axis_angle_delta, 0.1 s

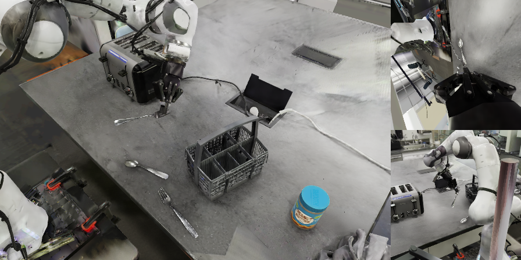R 500 -100 175, -64 -25 -73, 76 -8 -64, 3. Camera 67 -619 765, 52 46 -72, 66 -75 0

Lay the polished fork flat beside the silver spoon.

position: -0.9 2.0 -4.2; rotation: 0.96 0.23 -0.14 11.0; gripper: 0.0
